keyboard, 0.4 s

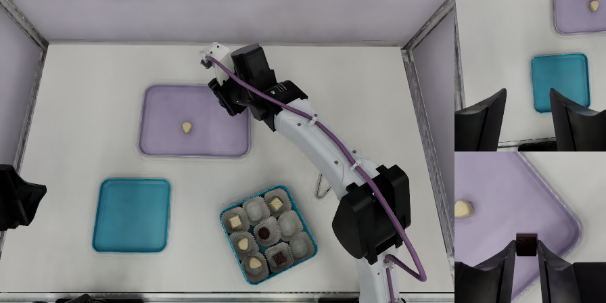R -2 668 366, -51 70 50, 67 -4 74, 25. L -341 484 98, 7 66 75, 100 -1 -9, 50. Camera 760, 0 95 32, 100 0 0

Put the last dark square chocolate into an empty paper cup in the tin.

R> d4 r23 s60 k2 e5 j1 x17
